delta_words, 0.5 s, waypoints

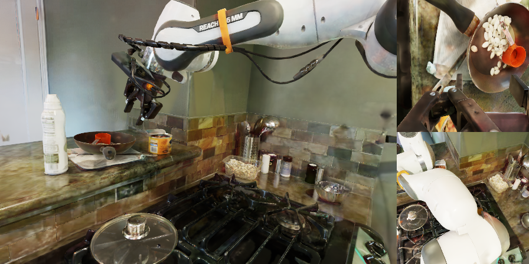R -193 104 686, -43 86 28, -71 -51 49, 61. Camera 418, 1 20 98, 100 -7 0

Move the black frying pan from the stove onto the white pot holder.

R right 12 down 11 near 9 tipnear 2 tipright 2 close 1
